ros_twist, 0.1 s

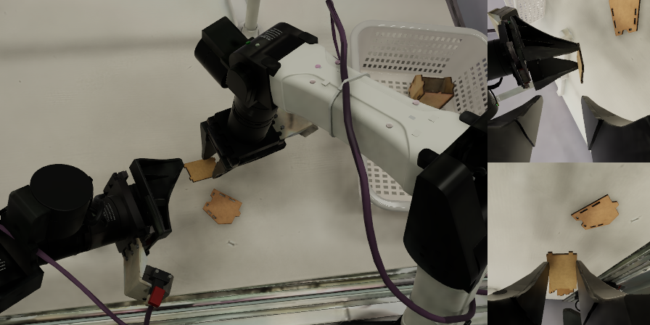R 270 -13 87, -6 10 -99, -90 -44 1, 32. L 224 54 142, 38 -80 -47, -20 42 -88, 44. Camera 21 5 719, 37 -9 -93, -2 -100 9

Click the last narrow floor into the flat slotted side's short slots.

right_twist: {linear: {x: 0.000, y: 0.000, z: 0.000}, angular: {x: 0.00, y: 0.00, z: 0.00}}
right_gripper: {position: 0.021}
left_twist: {linear: {x: 0.000, y: 0.000, z: 0.000}, angular: {x: 0.00, y: 0.00, z: 0.00}}
left_gripper: {position: 0.044}
